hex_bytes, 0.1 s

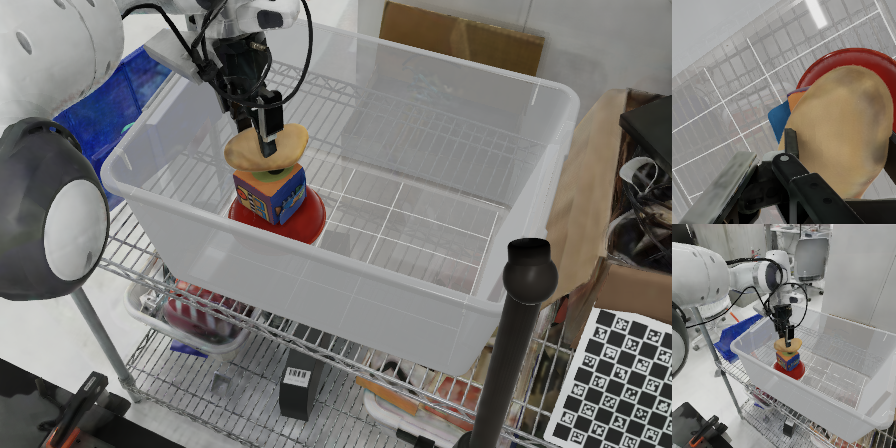R -111 717 676, 12 95 -30, -61 31 73, 56. Camera 907, 0 80 60, 100 0 0

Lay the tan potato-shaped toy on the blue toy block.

803808823800800800CCC
